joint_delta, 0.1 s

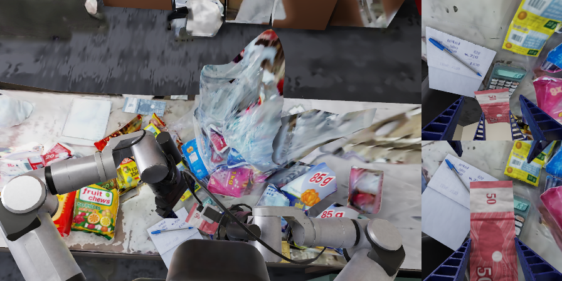R joints -58 -55 53 -143 -60 79 -61, 263 -27 82, 21 45 -87, 91 -41 1, 64. L joints -93 63 -78 -106 111 72 -31, 315 75 114, -14 -22 -97, 85 -52 -1, 84. Camera 71 -12 1100, 42 1 -91, 5 -100 1

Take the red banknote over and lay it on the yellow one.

R544407474470442436395490 L497535511495520519525501
